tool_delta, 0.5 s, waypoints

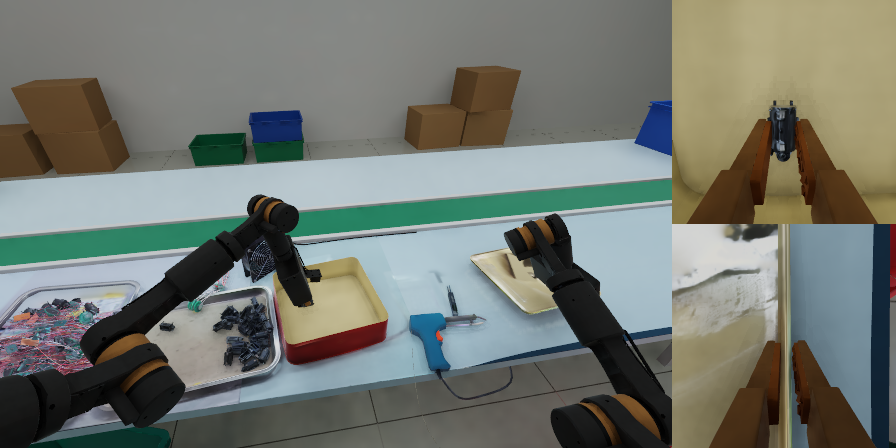R 548 580 537, 48 87 13, 26 0 -97, 6. L -76 581 553, 25 96 7, 28 0 -96, 12. Base. Camera 628, 0 55 84, 100 0 0

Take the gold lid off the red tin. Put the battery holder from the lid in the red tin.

R492499511500500500494 L498500510501501500488 B500500500
